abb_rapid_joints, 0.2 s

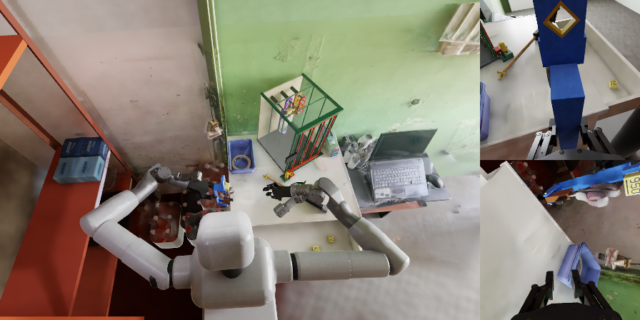R joints -52 88 49 -124 8 -24 40, 350 -158 164, 31 73 -61, 47 44 77, 23. L joints -107 55 127 -94 -75 -13 -62, 368 79 133, -19 -89 -42, -98 21 0, 30. Camera -133 -25 1241, 52 -1 -85, -5 -100 -1
T_ROB_R: MoveAbsJ [-52.2,87.5,48.7,-124.5,8.1,-23.5,40.0], vmax, fine, tool0;
T_ROB_R: g_MoveTo 23.4;
T_ROB_L: MoveAbsJ [-107.0,54.9,127.5,-93.9,-75.0,-12.6,-61.6], vmax, fine, tool0;
T_ROB_L: g_MoveTo 29.8;

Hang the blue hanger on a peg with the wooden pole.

T_ROB_R: MoveAbsJ [-51.2,80.2,43.7,-121.8,14.8,-21.0,44.2], vmax, fine, tool0;
T_ROB_R: g_MoveTo 23.7;
T_ROB_L: g_MoveTo 0.0;
